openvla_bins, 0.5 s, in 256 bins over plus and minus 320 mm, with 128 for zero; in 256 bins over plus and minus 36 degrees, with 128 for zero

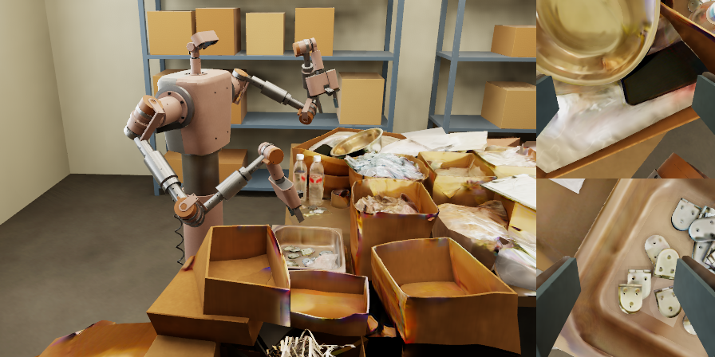R 105 135 1760, 39 80 46, 38 32 -87, 54. L 275 -322 2188, 27 93 26, -87 35 -35, 78. Camera 868, 0 -94 -34

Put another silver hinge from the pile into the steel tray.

147 123 156 141 89 113 173 128 128 128 128 128 128 255
